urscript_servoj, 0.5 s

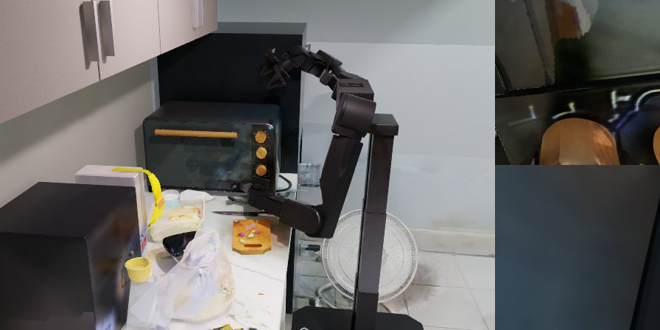R joints -106 77 75 -140 -76 -31 81, 341 -288 463, 77 2 -63, 35 -85 40, 99. L joints 15 -16 -43 86 99 -6 -49, 336 -75 73, 1 -99 -14, -19 -14 97, 41. Camera 134 1776 839, 13 -93 -34, -99 -14 0
servoj([-1.8556, 1.3419, 1.3135, -2.4510, -1.3189, -0.5477, 1.4197]) # right
rq_move(2) # right
servoj([0.2684, -0.2813, -0.7577, 1.5072, 1.7293, -0.1046, -0.8536]) # left
rq_move(150) # left

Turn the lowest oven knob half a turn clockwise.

servoj([0.3517, -0.2887, -0.7624, 1.3553, 0.8821, -0.8601, -0.4035]) # left
rq_move(177) # left
